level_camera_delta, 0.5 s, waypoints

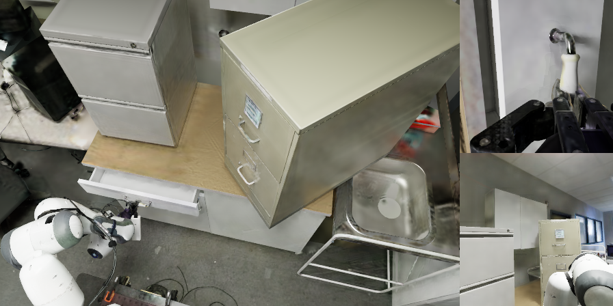R -454 1507 603, 26 49 83, -14 87 -47, 13. Camera 1420, 0 86 51, 100 0 0

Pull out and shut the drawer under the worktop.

R489498460500502501487
